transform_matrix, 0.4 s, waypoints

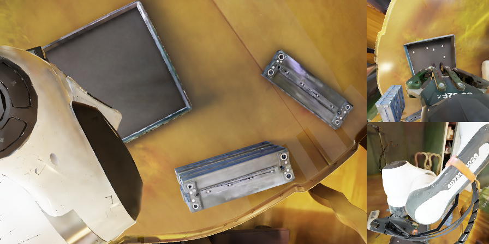R 557 315 71, -2 2 -100, 95 31 -1, 22. Camera 583 223 681, -9 -15 -98, 2 -99 15
matrix: -0.307 0.952 -0.024 0.557 0.951 0.307 0.025 0.315 0.031 -0.015 -0.999 0.071; gripper: 0.022

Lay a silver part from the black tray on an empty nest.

matrix: -0.300 0.954 -0.004 0.588 0.954 0.300 -0.001 0.342 0.000 -0.004 -1.000 0.020
